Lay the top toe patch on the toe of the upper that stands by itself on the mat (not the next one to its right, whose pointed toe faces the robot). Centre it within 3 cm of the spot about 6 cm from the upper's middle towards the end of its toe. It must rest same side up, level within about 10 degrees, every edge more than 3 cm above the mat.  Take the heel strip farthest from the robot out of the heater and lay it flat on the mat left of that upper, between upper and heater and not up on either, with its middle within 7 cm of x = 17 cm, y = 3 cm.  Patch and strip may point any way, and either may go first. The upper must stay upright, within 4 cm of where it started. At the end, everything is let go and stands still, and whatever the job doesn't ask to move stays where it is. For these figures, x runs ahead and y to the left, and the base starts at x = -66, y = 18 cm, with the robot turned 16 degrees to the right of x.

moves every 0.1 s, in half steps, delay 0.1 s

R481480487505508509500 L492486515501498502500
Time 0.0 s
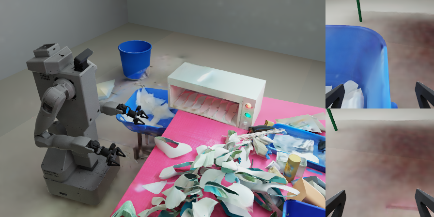C534 R432852608590533472469503405089e282845662 L467853723590534471470498405089e313845765 E500533

R462456472509516516500 L484470530502498506500
R459442469509516514500 L482464535502498506500
R461442475510516512500e506502500 L481462533502498506500
R457446470509518516500e515506493 L479464532502498508500e489490526
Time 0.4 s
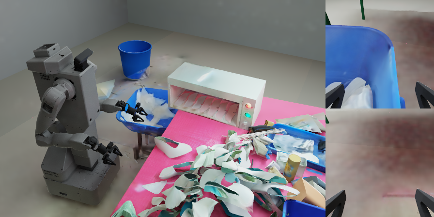C534 R425846604583545468461506408089e283846664 L465848729589537473472498404090e312844767 E500533

R461450470507514517500 L480466531502498506500e493490530
R463440470507516515500 L482464535502498506500
R462442472511518515500 L480466538502498508500
R457446470508514518500e450476260 L482466531502498506500
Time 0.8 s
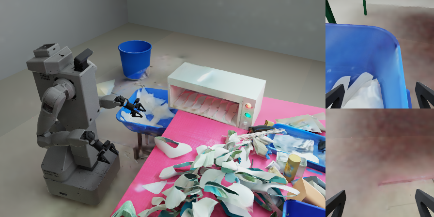C534 R419838599575555463451508413089e286847660 L462842736588541475474498404090e310842771 E500533

R438436457508518527500e464468253 L481468527502498506500
R427426456511518528500e464444298 L479468532502498508500
R439434465509516529500e473430347 L486478521e482446522
R437436465508514525500e469414396 L485478517499500504500e480426523
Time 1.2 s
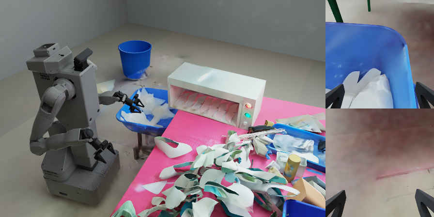C534 R415834595570560461445510417089e281845641 L459837742587544478476498403090e308841773 E500533

R458454480507510521500e479418446 L490482507
R461456475504506511500 L486476521502498506500
R476470489505504509500 L490480516
R484478490501506510500 L494484506
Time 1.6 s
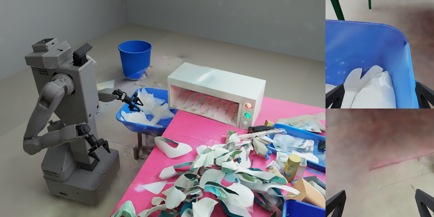C534 R406825590559570460439507421089e277831629 L457835746586547478477498403090e304827776 E500533

R477472486504506507500 L490480514501500504500
R479468486505508509500 L489482512
R462460474502510508500 L486474521502498506500
R477470488504506507500 L492476513
